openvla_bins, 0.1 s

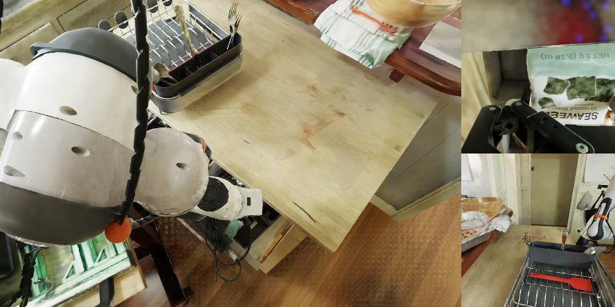R 25 172 910, 19 27 94, -70 -64 32, 80. Camera 778, 1 -46 -89

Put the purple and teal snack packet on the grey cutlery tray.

128 128 128 128 128 128 255
